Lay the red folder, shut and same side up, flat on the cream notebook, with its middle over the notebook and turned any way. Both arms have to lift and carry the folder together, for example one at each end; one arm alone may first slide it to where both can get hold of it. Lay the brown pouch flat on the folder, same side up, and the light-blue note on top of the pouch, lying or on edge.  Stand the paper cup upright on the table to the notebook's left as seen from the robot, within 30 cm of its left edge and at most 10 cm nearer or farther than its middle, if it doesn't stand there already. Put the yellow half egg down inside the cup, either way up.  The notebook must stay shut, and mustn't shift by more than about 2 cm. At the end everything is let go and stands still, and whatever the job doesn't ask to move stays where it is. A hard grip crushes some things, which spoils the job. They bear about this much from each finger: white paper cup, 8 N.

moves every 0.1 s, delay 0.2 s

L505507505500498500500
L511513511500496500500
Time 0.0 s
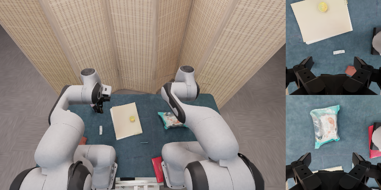C556 R553710376501600497505497400085e558622260 L432711372501600498500498400085e432626256

L520521517500494500460
L524523518500493500460
L523521517500494500460
L523522508500494500460
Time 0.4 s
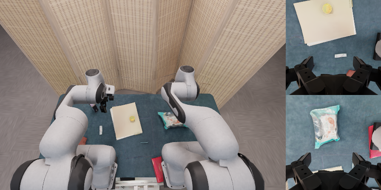C556 R553710376501600497505497400085e558622260 L437717376501600498507498400077e432623261

L524524500501493500463
L525525495501493501472
L525525500501493501481
L526524507500493500491
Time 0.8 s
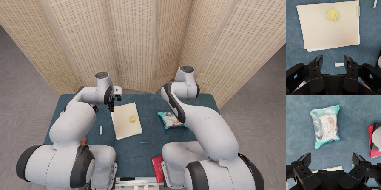C556 R553710376501600497505497400085e558622260 L446727379501600498517498401040e434620270

L526524510500493500500
L526524509500493500500
L526524510501493500500
L525525509500494500500
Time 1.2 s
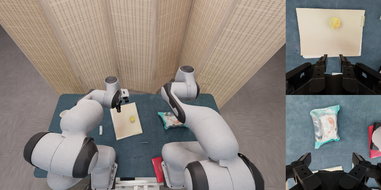C556 R553710376501600497505497400085e558622260 L456736381500600499527499404025e436619279

L524526509500494500500
L523526509500493500500
L521526509501493500500
L517527508501494500500
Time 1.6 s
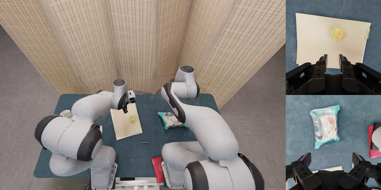C556 R553710376501600497505497400085e558622260 L466747385500600499536499407025e438618291

L514524507501495501500
L511520505500496501500
L509515505500496500500
L507512504500497500500
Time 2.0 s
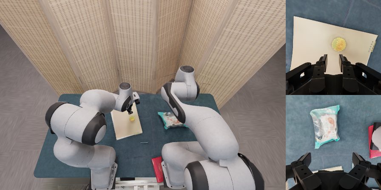C556 R553710376501600497505497400085e558622260 L472757387500600500544500410025e439619304

L504508502
L504507501500499500500
L502506502
L501509501500498500500
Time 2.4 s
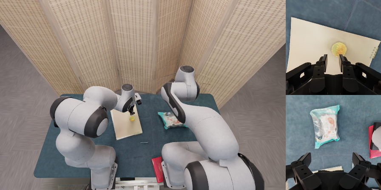C556 R553710376501600497505497400085e558622260 L475761388500600500547500412025e440620310

L502510501
L502508502
L502507502500499500500
L502506502
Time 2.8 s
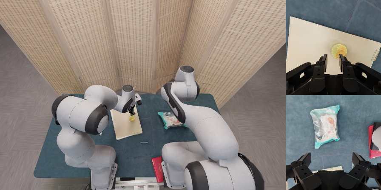C556 R553710376501600497505497400085e558622260 L475764388500600500549500413025e440621313

L501503501
hold
hold
hold
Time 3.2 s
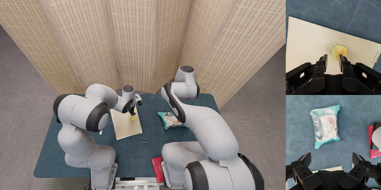C556 R553710376501600497505497400085e558622260 L476766389500600499550500413025e440621316

L500510500
L500518500501499500500
L501518500
L501513500
L500508501
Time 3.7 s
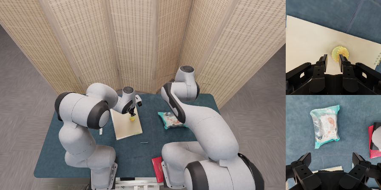C556 R553710376501600497505497400085e558622260 L476770389500600500550500414025e440622319

L500511500
L501510500
L501507501
L501505501
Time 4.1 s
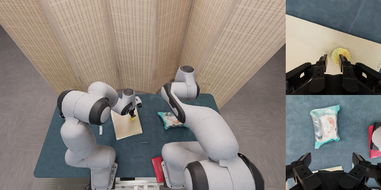C556 R553710376501600497505497400085e558622260 L475774388500600500551500414025e440624323

L501508501
L501510500
L501507501
L500503501
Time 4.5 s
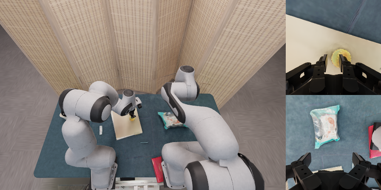C556 R553710376501600497505497400085e558622260 L475776389500600500551500414025e440625326

L500501501
hold
hold
hold
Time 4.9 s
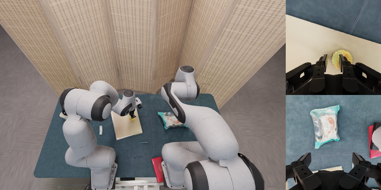C556 R553710376501600497505497400085e558622260 L475778389500600500551500414025e440626327

L501501499500500500475
L501501500500500500475
L501500500500500500478
L500500500500500500487
hold
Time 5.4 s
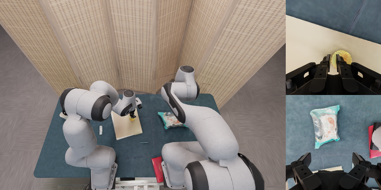C556 R553710376501600497505497400085e558622260 L476778389500600500551500414008e440626327

hold
hold
hold
hold
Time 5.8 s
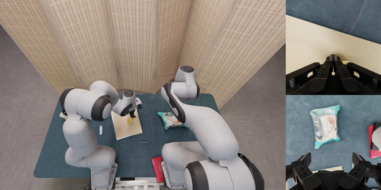C556 R553710376501600497505497400085e558622260 L476778389500600500551500414001e440626327

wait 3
L500497500
L500494500
L500486500
L499481500
L498472499
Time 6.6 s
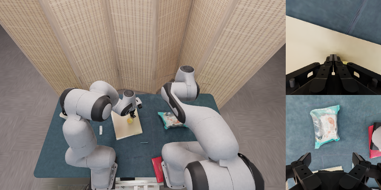C556 R553710376501600497505497400085e558622260 L476776389500600501550501414001e440625326

L498467498
L499478498
L499492498
L500505498
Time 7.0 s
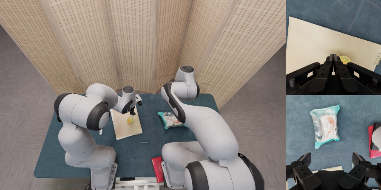C556 R553710376501600497505497400085e558622260 L476766389500600501550501414001e440622317

L499502500
L499499501
hold
hold
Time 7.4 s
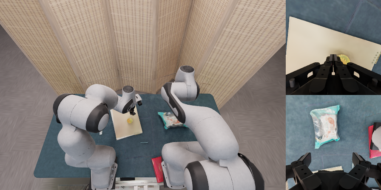C556 R553710376501600497505497400085e558622260 L476765389500600500550500414001e440621315

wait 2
L495506495500500500525
L491513490500500500525
L488519488500500500522
L490519491500500499513
L493515495
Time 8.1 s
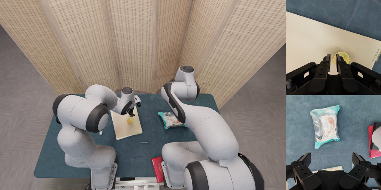C556 R553710376501600497505497400085e558622260 L473768386500600500550500414017e439621315

L496513497
L499511498
L500511500
L501507500
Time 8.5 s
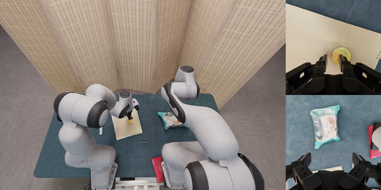C556 R553710376501600497505497400085e558622260 L470774383500600500550500414026e439622319

L501506501
L501507501
L501509501
L501510501
